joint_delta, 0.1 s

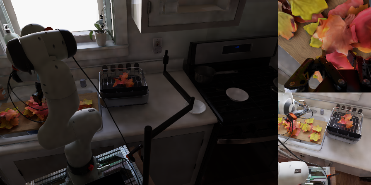R joints 7 0 2 -141 18 144 -49, 483 105 109, 4 19 -98, -71 70 10, 54. Camera -635 10 936, 71 -35 -61, -44 -90 1

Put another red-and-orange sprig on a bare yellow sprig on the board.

R501520502504512518487489
